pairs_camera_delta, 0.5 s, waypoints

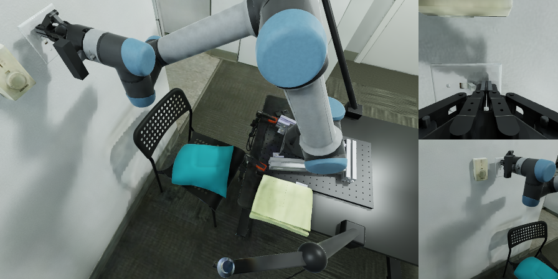R -421 -277 565, -93 -32 19, 1 -53 -85, 1. Camera 849, 0 -53 -85

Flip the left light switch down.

position x=-3 y=+0 z=+5 rotation rx=-0.1 ry=+0.3 rz=-0.2 grip=-1
